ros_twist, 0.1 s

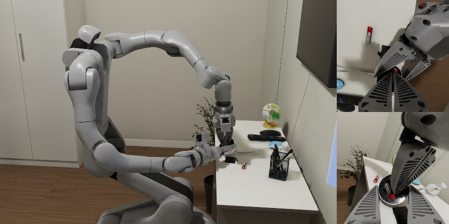R 324 104 41, 57 81 -17, 79 -47 39, 87. L 319 95 58, 9 26 -96, -99 -3 -10, 2. Base. Camera 183 -1549 817, -8 94 -34, 100 8 0

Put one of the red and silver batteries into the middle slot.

right_twist: {linear: {x: 0.000, y: 0.000, z: 0.000}, angular: {x: 0.00, y: 0.00, z: 0.00}}
right_gripper: {position: 0.078}
left_twist: {linear: {x: 0.000, y: 0.000, z: 0.000}, angular: {x: 0.00, y: 0.00, z: 0.00}}
left_gripper: {position: 0.003}
cmd_vel: {linear: {x: 0.000, y: 0.000}, angular: {z: 0.00}}
